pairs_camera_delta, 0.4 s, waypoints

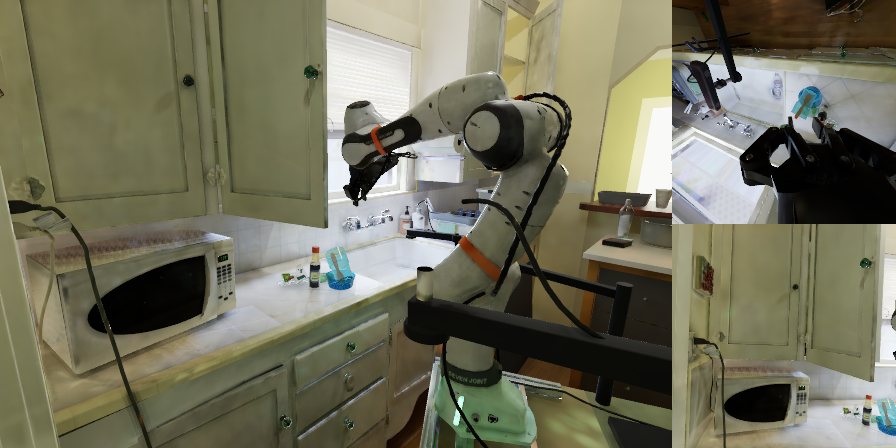R 83 -84 1206, 6 74 67, -69 51 -51, 40. Camera 549, 0 -98 -21

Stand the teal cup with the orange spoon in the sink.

position x=-22 y=+65 z=+64 rotation rx=-9.7 ry=+4.3 rz=+4.6 grip=-1
